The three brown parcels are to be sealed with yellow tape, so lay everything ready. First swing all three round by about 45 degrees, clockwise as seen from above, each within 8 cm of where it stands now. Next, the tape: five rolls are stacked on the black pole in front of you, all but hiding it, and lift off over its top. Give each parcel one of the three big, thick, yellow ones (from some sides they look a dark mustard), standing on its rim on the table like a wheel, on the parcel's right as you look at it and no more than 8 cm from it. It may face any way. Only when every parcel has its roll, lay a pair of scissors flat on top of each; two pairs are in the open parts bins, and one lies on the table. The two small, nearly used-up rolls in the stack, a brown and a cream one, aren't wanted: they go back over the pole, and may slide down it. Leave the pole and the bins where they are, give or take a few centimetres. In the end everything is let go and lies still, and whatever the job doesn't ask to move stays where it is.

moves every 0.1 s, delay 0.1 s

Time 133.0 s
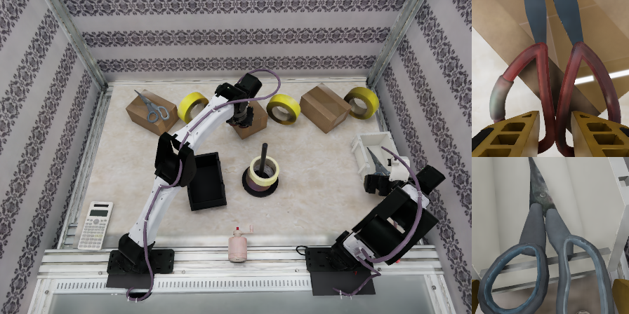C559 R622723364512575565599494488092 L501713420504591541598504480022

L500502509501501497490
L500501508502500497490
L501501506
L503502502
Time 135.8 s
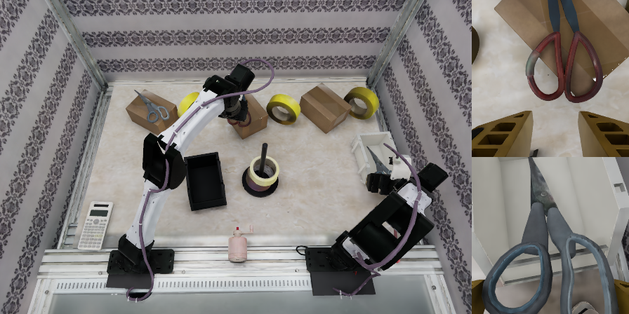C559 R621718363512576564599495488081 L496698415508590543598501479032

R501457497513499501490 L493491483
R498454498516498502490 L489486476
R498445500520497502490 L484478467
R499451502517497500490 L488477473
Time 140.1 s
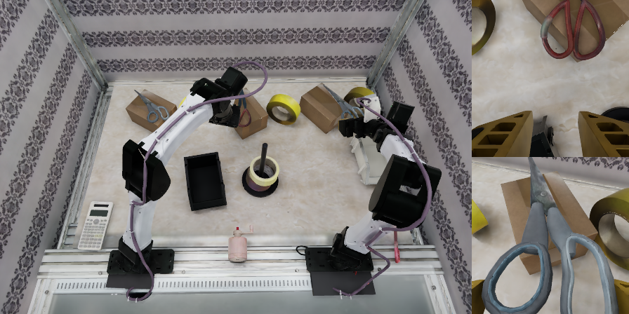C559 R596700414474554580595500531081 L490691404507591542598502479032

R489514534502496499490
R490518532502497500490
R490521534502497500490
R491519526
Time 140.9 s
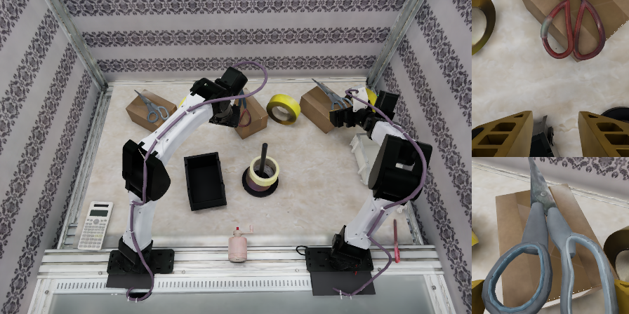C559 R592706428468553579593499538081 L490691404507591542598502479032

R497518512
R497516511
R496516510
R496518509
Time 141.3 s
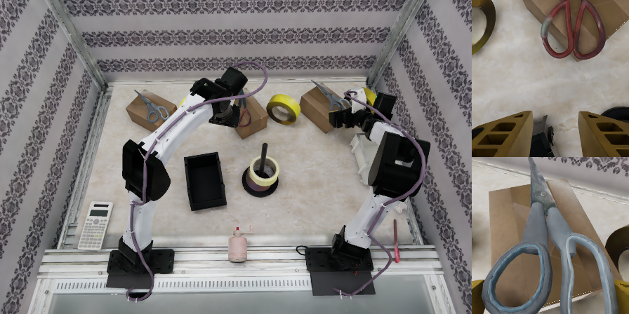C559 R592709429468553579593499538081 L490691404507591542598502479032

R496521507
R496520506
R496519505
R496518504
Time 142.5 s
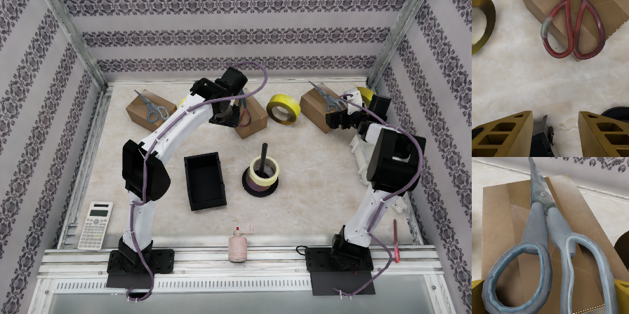C559 R591713432468551580592499538081 L490691403507591542598502479032

R501504498
R501504498
R501504498
R501504498
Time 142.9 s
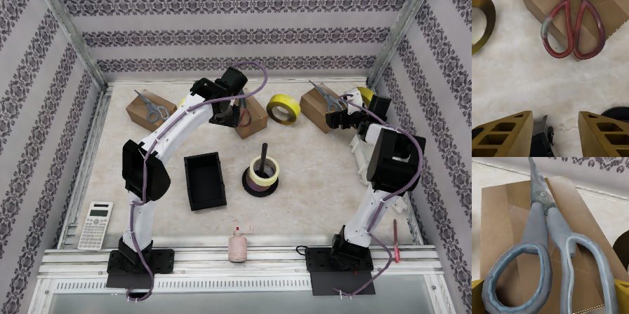C559 R591713432468551580593498538081 L490691403507591542598502479032

R501504498
R501503498
R500503498
R500503498
R500503498
R500503498
R500503498
R500503498
R500503498
R500503498
R500503498
R500503498498499500514
R500503498498499500513
R500503498498499500511
R498503498
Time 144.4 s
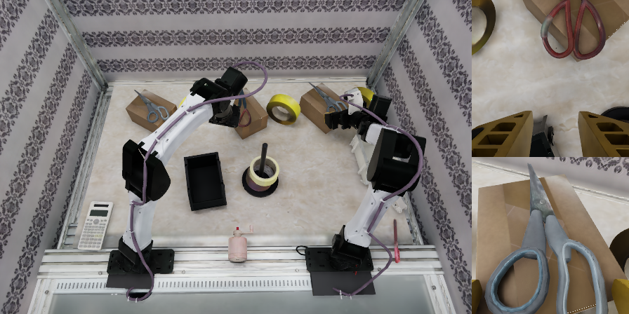C559 R592713432469551580593498537092 L490691403507591542598502479032

R498503498
R498503499
R498502499
R498502499
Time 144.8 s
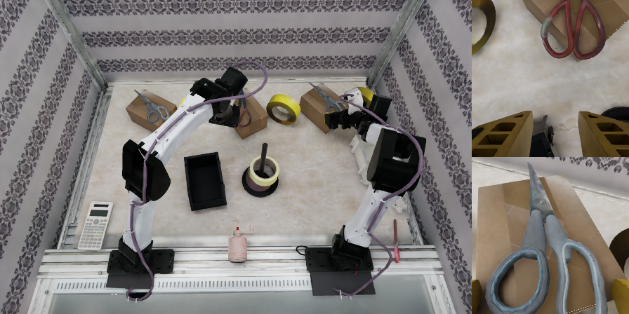C559 R592713432469551580593498537092 L490691403507591542598502479032

R499502499
R499502499
R502496492
R505490484
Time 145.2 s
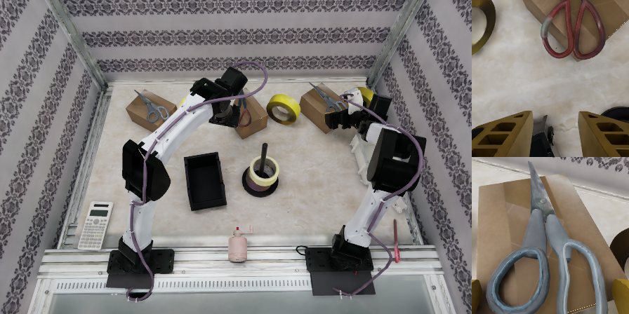C559 R592713432469552580593498538092 L490691404507591542598502479032

R505477473
R503464462
R502456461
R501444470508500500500
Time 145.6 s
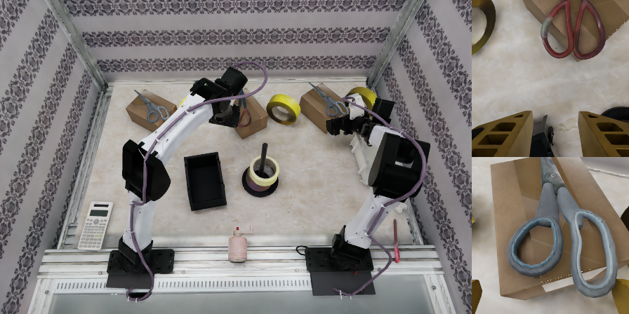C559 R592714423468559574593502538092 L490691404507591542598502479032

R498442480512499499500
R497448484512499500500
R497450478512499500500
R496448471511499500500
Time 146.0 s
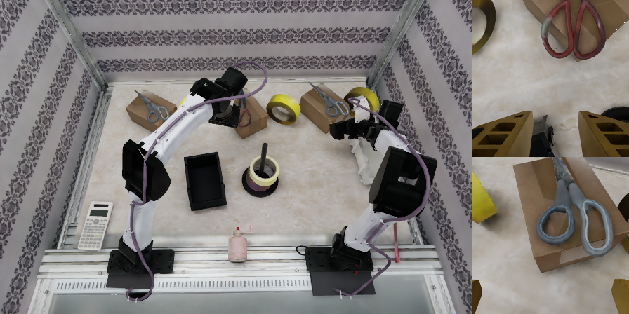C559 R591707413469560574593502538092 L490691404507591542598502479032

R497451479512499500500
R498456493513499500500
R499467502512499500500
R500474504511499501500
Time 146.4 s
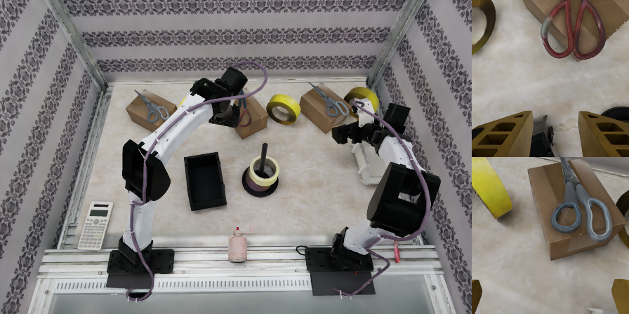C559 R590701406469559574593502538092 L490691404507591542598502479032

R501472505511499500500
R501471506512499500500
R502472506512500499500
R502475507511500499500
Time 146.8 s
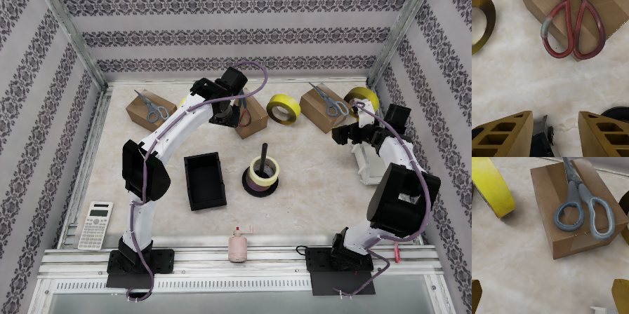C559 R590699406467558575592502538092 L490691404507591542598502479032

R502482507508500499500
R503490507505501499500
R502495505
R502497503
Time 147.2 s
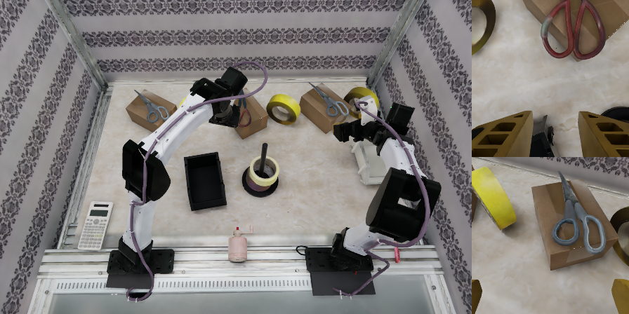C559 R590695407467553578592499539092 L490691404507591542598502479032

R502498502
hold
hold
hold
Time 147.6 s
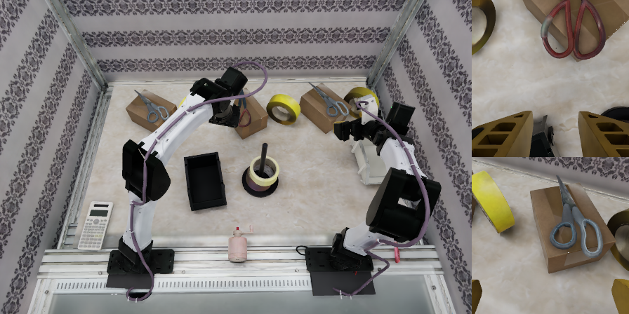C559 R590694407468552579592498538092 L490691404507591542598502479032

hold
hold
hold
hold
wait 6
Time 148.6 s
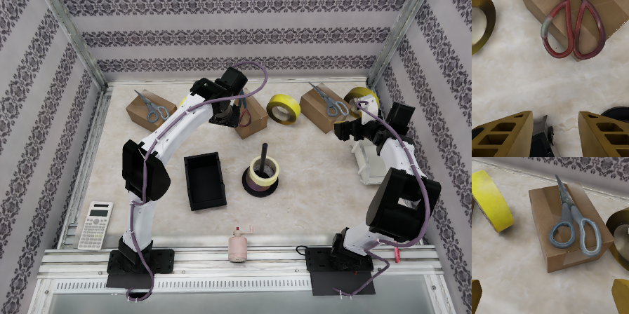C559 R591694407468552579592498538092 L490691404507591542598502479032

done
